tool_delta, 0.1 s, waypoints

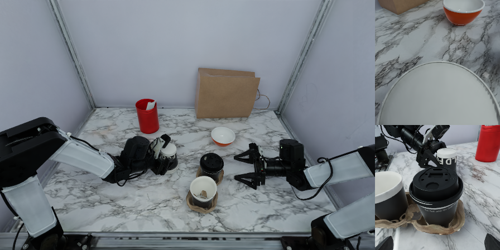R 193 543 407, -96 22 18, 20 7 98, 93. L -74 583 486, 62 49 61, 70 0 -71, 69. Camera 646, 1 64 77, 100 -1 0

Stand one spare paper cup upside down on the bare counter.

R491497496503500493501 L503501499499501500499
